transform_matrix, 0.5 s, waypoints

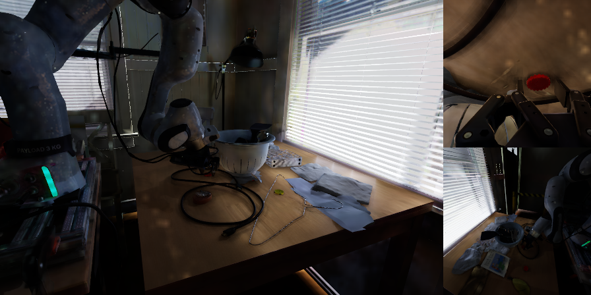R 483 154 13, 38 32 -87, -64 77 0, 49. Camera 154 -671 373, 41 87 -28, 90 -43 1
matrix: -0.665 -0.641 0.384 0.483 -0.554 0.768 0.322 0.154 -0.501 0.002 -0.865 0.013; gripper: 0.049

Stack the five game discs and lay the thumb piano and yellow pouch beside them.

matrix: -0.662 -0.645 0.381 0.481 -0.558 0.764 0.324 0.154 -0.500 0.002 -0.866 0.014; gripper: 0.000
